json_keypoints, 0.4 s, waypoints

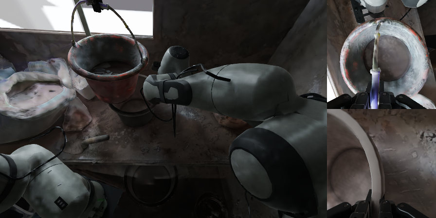R 510 165 169, 15 24 -96, 30 -94 -19, 13. L 445 336 605, 8 0 -100, -100 0 -8, 13. Camera -8 1 847, 56 14 -82, 30 -95 5
{"right": {"points": [491.9, 136.5, 284.0, 504.8, 180.4, 171.9, 514.5, 149.6, 165.7]}, "left": {"points": [436.1, 336.2, 724.6, 428.8, 336.3, 603.6, 462.0, 336.3, 606.2]}}

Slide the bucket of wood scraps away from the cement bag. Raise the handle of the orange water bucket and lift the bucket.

{"right": {"points": [489.3, 139.4, 281.9, 497.0, 197.6, 172.7, 515.6, 139.5, 160.8]}, "left": {"points": [433.4, 337.2, 738.6, 435.3, 337.2, 618.2, 455.3, 337.3, 620.1]}}
